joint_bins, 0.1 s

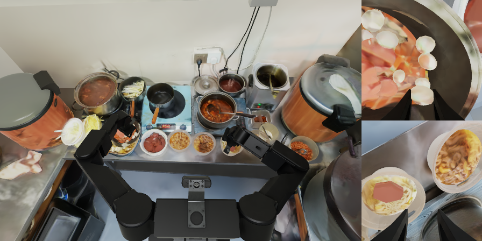R joints -55 42 67 -99 63 70 -37, 451 -198 170, 17 24 -96, 41 86 29, 35. L joints 67 -44 -87 54 77 -27 -76, 496 380 138, -13 3 -99, -61 -79 6, 24. Camera -86 38 1331, 50 2 -87, 2 -100 -1

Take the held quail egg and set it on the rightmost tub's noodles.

135 129 115 132 118 118 126 93 133 128 125 142 138 142 129 54
